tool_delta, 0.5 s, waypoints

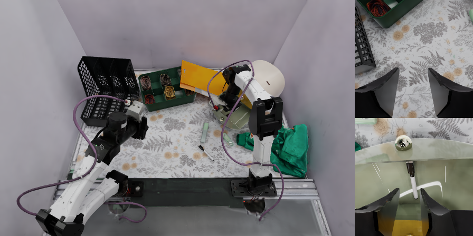R 256 853 569, -12 98 -15, -53 7 84, 32. L -169 743 416, 38 49 78, 90 0 -44, 45. Camera 955, -2 86 52, 100 2 0

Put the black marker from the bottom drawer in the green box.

R482504549500500502499 L500500500500500500501
